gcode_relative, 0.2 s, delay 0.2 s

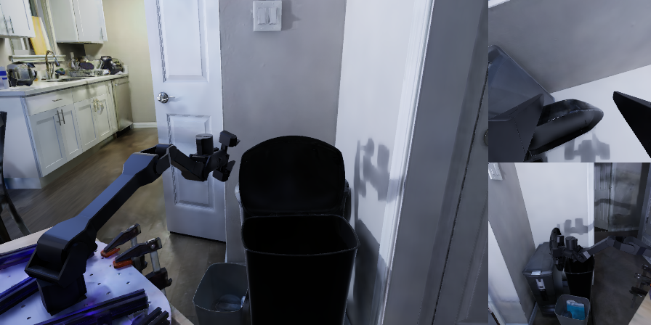R 697 254 103, 98 19 1, 5 -26 96, 86. Camera -108 -579 454, 68 66 -32, 70 -72 -2

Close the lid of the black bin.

G91 G1 X0.3 Y-12.0 Z0.1 A-0.3 B1.1 C-0.6 S86.0
